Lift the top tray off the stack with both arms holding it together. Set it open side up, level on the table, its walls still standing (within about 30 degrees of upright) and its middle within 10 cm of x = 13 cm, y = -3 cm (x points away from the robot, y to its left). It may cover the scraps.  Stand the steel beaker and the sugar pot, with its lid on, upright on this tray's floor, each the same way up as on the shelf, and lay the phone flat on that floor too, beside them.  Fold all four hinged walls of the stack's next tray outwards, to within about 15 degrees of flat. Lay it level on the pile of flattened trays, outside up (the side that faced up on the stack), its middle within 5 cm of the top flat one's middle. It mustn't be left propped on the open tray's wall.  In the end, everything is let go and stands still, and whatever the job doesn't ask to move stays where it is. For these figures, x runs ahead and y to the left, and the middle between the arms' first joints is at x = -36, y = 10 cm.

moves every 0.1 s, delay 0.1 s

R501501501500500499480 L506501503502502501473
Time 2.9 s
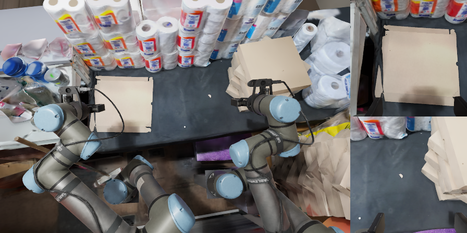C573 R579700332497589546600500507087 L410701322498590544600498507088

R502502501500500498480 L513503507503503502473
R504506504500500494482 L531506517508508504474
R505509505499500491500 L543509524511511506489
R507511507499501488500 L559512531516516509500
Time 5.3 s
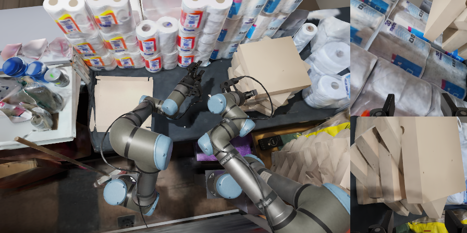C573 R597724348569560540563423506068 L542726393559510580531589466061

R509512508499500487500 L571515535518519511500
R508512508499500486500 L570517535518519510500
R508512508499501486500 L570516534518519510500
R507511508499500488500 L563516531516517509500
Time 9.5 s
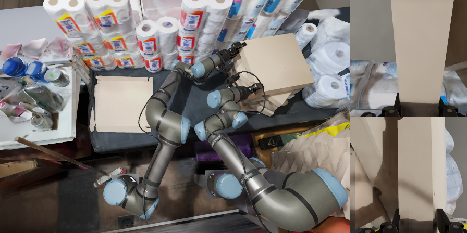C573 R612726359585536538536407508047 L599725424587500550500600500039

R462476486 L462475486
R455481483 L455480483
R454482482 L454480482
R457484484 L456482483
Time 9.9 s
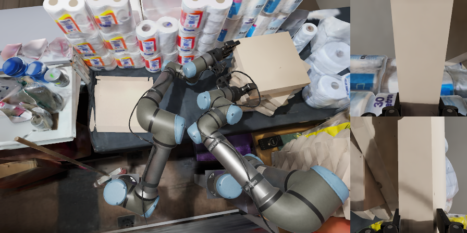C573 R599718354585536538536407508047 L585717419587500550500600500039

R461486486 L461484485
R473491490 L473489490
R481494493 L481492493
R492497497 L492495497
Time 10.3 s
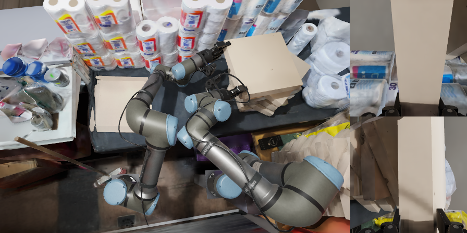C573 R586713349585536539536407508047 L572712414587500550500600500039

R496498499 L495497499
hold
hold
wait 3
R500500501500500500523
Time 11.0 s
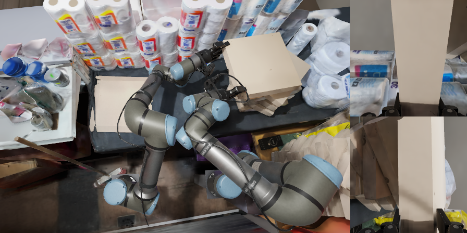C573 R585713348585536539536407508047 L571711413587500550500600500039

R500500501500500500523
R500500496500500500523
R500499490500500500515
R501497478
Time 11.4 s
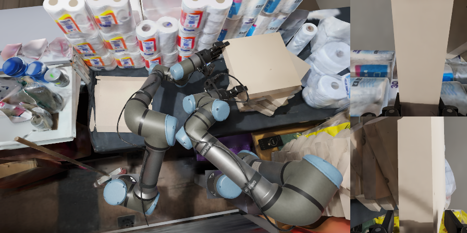C573 R585713348585536539537407508068 L571711413587500550500600500039

R502495469500499502500
R507489467500498509500
R512485470499497515500
R519479480499495524500
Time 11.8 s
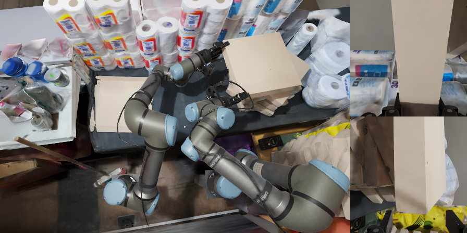C573 R586710338582542540542410508070 L571711413587500550500600500039

R523476487499493530500
R527472494499492535500 L494500497497501500490
R527472495499492535500 L488500494495501500490
R526473496499492533500 L470500486487502499490
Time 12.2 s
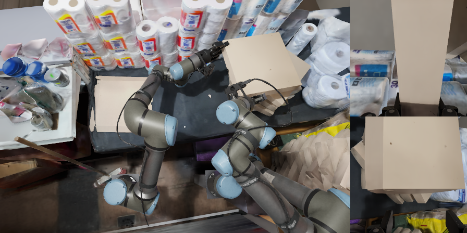C573 R595701333556570544572432515070 L570711413587501550500600498039

R524474496499493532500 L458500481482503498490
R524477494497494529500 L441500474476504497490
R524481492495494527500 L436500471474504497490
R529493480488494521500 L431500468471504497490
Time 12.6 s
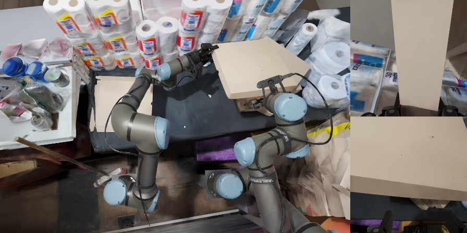C573 R604692331521587545591466523070 L553711405589510545503597475039

R534501471482494517500 L432500468471505497490
R536511462476494510500 L434501469472505497490
R536515461474494507500 L436501470473504497490
R526514470480495504500 L445504466471502497490
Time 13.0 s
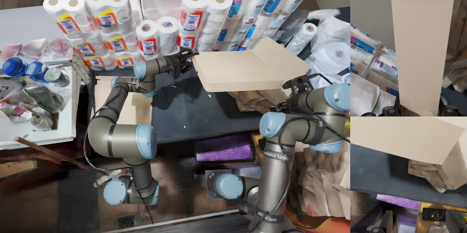C573 R616693321500597524593492535070 L529712393592521534504581441039

R518509480487497503500 L453508463468500497490
R507504491495498501500 L466515456463498498490
R503502496 L472519453460497498490
L478522448457496498490
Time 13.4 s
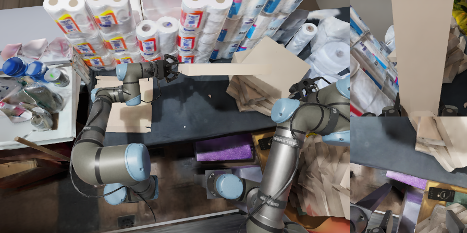C573 R622696314496600508592500539070 L512716379592530524507548413039

L478523448456495498490
L478524445454494499490
L477525443453494499490
L484531443451493498490
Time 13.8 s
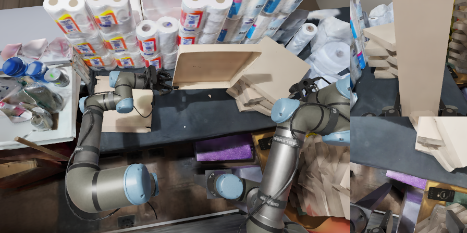C573 R622696314496600508592500539070 L505724359592537510514493401039

L491536445450492497490
L504545449449489497490
L512549451450487497490
L521554454450486498490
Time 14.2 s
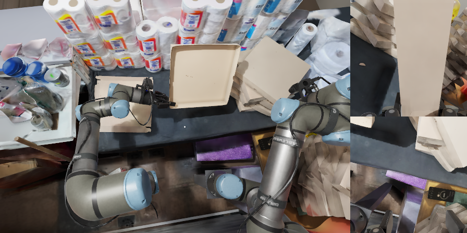C573 R622696314496600508592500539070 L503738339593536497523435427039

L524555455451486497490
L523555459454487498490
L521554462458488498490
L515549474470491498490
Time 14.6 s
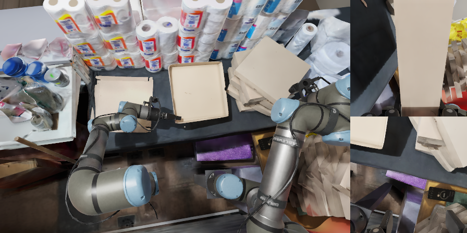C573 R622696314496600508592500539070 L511758323595529494528406482039

L511547481479494498490
L505539492491497499490
L503534496496499500490
L501522500
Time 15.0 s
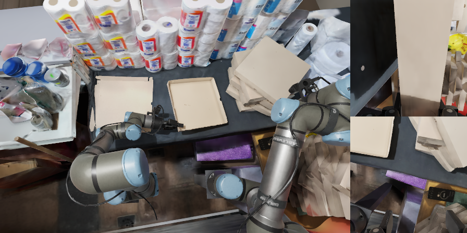C573 R622696314496600508592500539070 L514774317596526494527404507039

L501516500
L500507500
L500504500
hold
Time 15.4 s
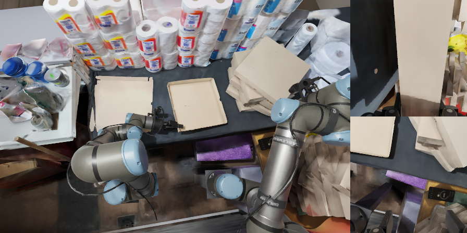C573 R622696314496600508592500539070 L514779317596526494527404507039

hold
hold
L500503500499500502521
L500506500498500505521
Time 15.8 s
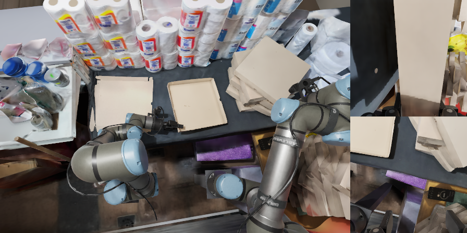C573 R622696314496600508592500539070 L514779317596527494527404507039

L501512499497500511521
L501516499496500515514
L501517499496500516500
L500517500496500515500
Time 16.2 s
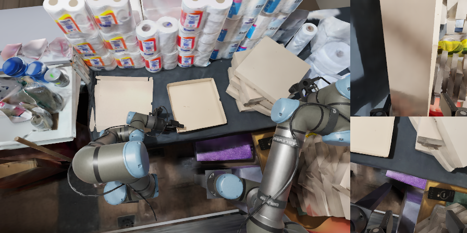C573 R622696314496600508592500539070 L514784317592539493540409511060

L496511498497500510500
L491507498498500506500
L484501497
L480499495
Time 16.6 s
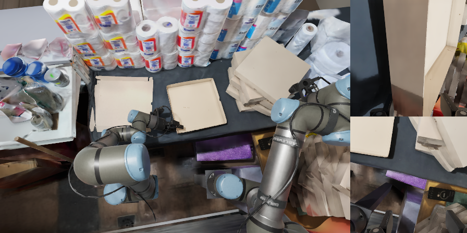C573 R622696314496600508592500539070 L512788316586550491551415514060

L479486495
L480475496
L486458500504501501500
L490449504508501501500
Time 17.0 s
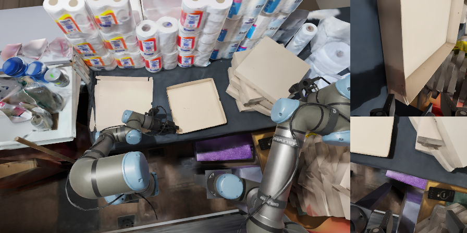C573 R622696314496600508592500539070 L505782314586550491551415514060

L501448514523504503500
L508454522535505504500
L517459529547507506500
L520462529549507506500
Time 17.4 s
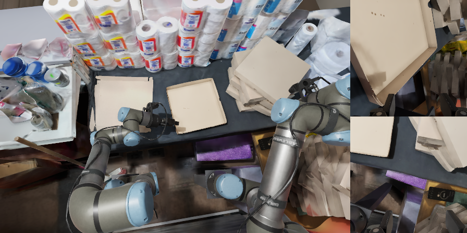C573 R622696314496600508592500539070 L506765320584555504555418485060

L523466529549508506500
L524469528546508507500
L534479529543508511500
L543488532541507515500
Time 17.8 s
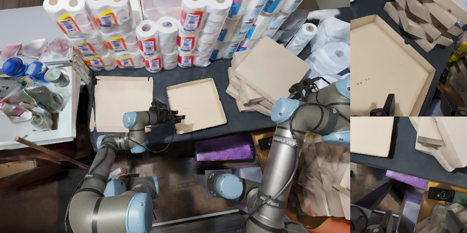C573 R622696314496600508592500539070 L514752331580552529557448436060

L556494538543507519500
L561495542545507521500
L568496544547507523500
L569496544548507524500
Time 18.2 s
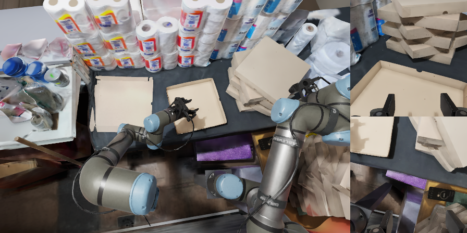C573 R622696314496600508592500539070 L534749345571549551556506418060

L570496544548507524500
L569495544549507524500
L569496544548507524500
L570496543548507525500
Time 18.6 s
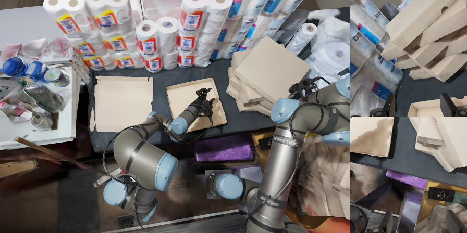C573 R622696314496600508592500539070 L559747362563531571538568437060

L568496542547507524500
L566496540546507523500
L549498530534506517500
L535499520523504512500
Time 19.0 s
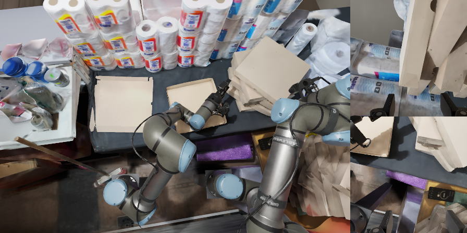C573 R622696314496600508592500539070 L582745378564506577508599486060

L515500508510502505500
L507500503505501502500
hold
hold
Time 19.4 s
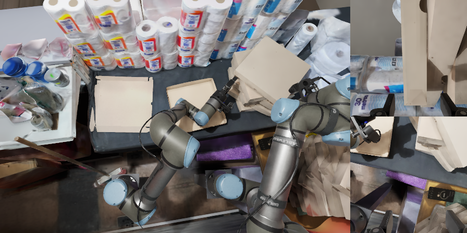C573 R622696314496600508592500539070 L589745381566500575500600500060

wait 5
L503499504
L506499507
L513499516
L517499522
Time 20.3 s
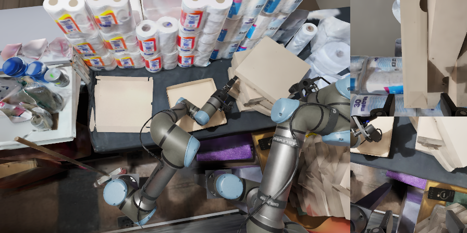C573 R622696314496600508592500539070 L590745383566500575500600500060

L521498526
L521498525
L517499519
L512499513
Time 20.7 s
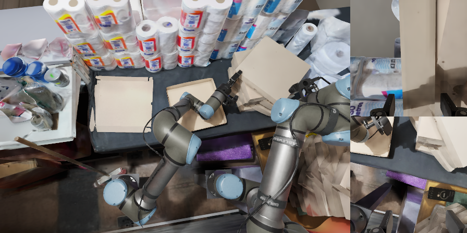C573 R622696314496600508592500539070 L597744392566500575500600500060

L505500505
L502500502
hold
hold
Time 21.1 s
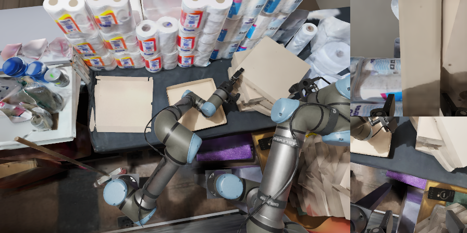C573 R622696314496600508592500539070 L599744395566500575500600500060

R500500500500500500481 L501501499500499500460
R500500500500500500481 L501501499500499500460
R500500500500500500482 L501500499500500500460
L500499500500500500460
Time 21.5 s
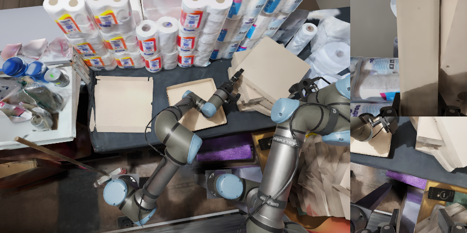C573 R622696314496600508592500539051 L599745394565500576500600500041

L499495500500500500461
L498490501500500500461
L494479499499500499461
L490470497
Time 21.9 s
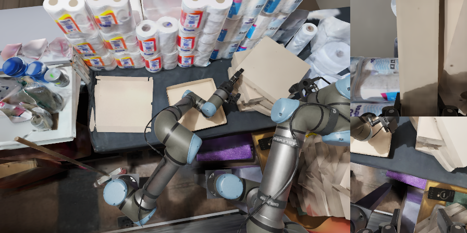C573 R622696314496600508592500539050 L599743395566500575500600500039

R497500501502503502500 L475465492496501495490
R493500503504506504500 L464465487494503492490
R484501507509515510500 L447468481490504487490
R477502509512521514500 L439471477489504484490
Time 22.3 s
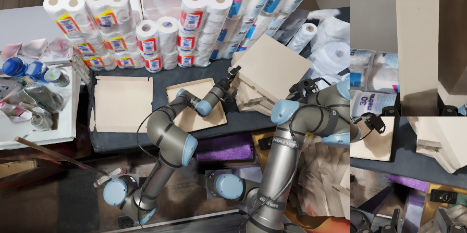C573 R620696315493599512594502535050 L589732391567500574507600494039

R469502512517528519500 L432476475487504482490
R465502513519531521500 L432479475487505481490
R463502514521533522500 L431487474484506478490
R464503514521533522500 L431494474482507475490
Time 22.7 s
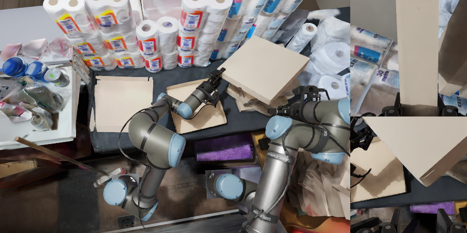C573 R609697319479591537598521503050 L565724382571496570528593477039

R465506521519529522500 L430504474479508472490
R466509527517525522500 L430509475478509470490
R467517541513516521500 L430514475477509468490
R469522550510510520500 L430515475477509468490
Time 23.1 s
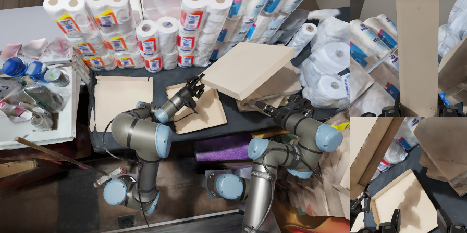C573 R596699327475572565584550478050 L539726372575487565554568451039

R471528561508503519500 L437516477478508471490
R471530564507501519500 L443514480480507474490
R471532566507500519500 L461510486486505482490
R471532565507500519500 L473507491490503488490
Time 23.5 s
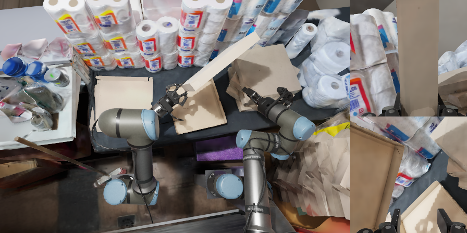C573 R585709349463556574568571480050 L517731364574476562567531432039

R472532565507500519500 L489503496496502495490
R472532565507500519500 L495501498
R475529559507500517500
R477525553506500515500
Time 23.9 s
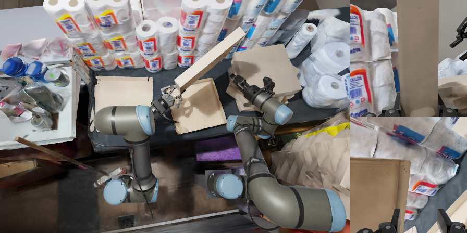C573 R575720373451539578549586487050 L513732362574474562567522429039

R484518537504500511500
R489513526502500507500
R496505511501500503500
R498502505
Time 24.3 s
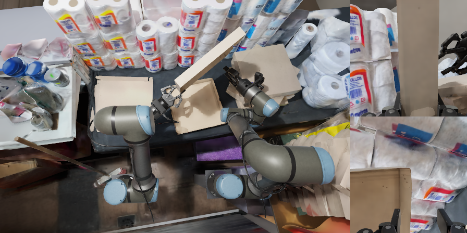C573 R569726386447528580537593492050 L513732362574474562567521429039

hold
hold
R493495520
R486490541
R495487548
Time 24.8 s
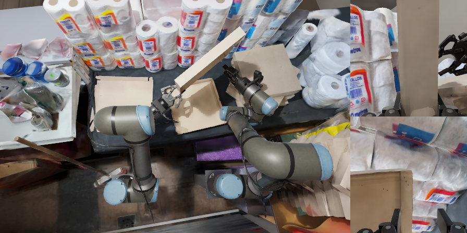C573 R567725390447528580536593492050 L513732362574474562567521429039

R510488539
R521488531
R520488531
R519489529
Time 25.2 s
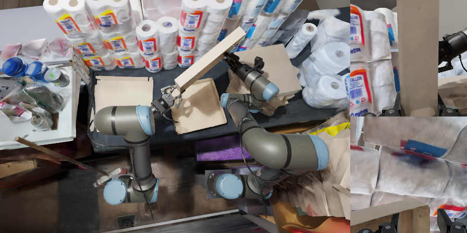C573 R570721404447528580536593492050 L513732362574474562567521429039

R517490529
R510494519
R505497511
R500507483
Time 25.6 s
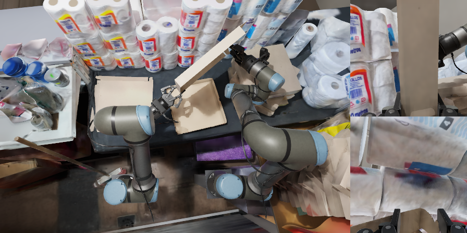C573 R575717413447528580536593492050 L512732362574474562567521429039

R499514462
R477520449
R456519454
R440520458
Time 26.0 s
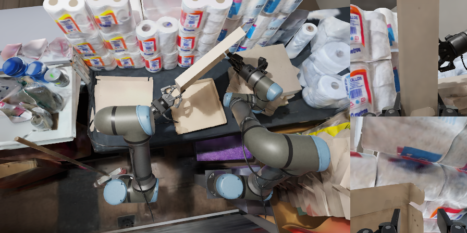C573 R571723401447528580536593492050 L513732362574474562567521429039

R441520458
R441520457
R441521457
R441521457
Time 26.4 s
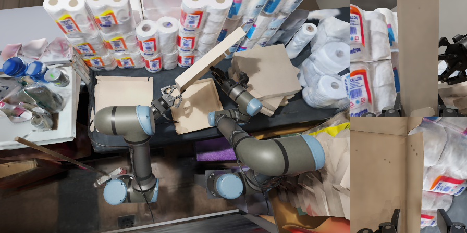C573 R549730385447528580537593492050 L513732362574474562567521429039

R441521457
R445519460
R449517463
R470521483
